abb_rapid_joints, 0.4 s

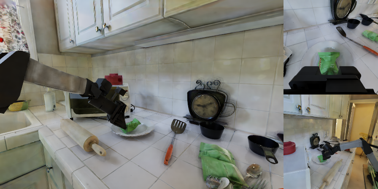R joints -8 127 108 -28 34 30, 541 -155 30, 48 -64 -61, -79 -61 2, 16. Camera 7 -393 280, 95 26 -17, 27 -96 -1
MoveAbsJ [-8.0,127.5,108.1,-27.9,34.3,29.7], vmax, fine, tool0;
g_MoveTo 15.9;

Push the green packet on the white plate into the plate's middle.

MoveAbsJ [-8.9,129.4,112.3,-28.4,33.6,28.9], vmax, fine, tool0;
g_MoveTo 16.1;
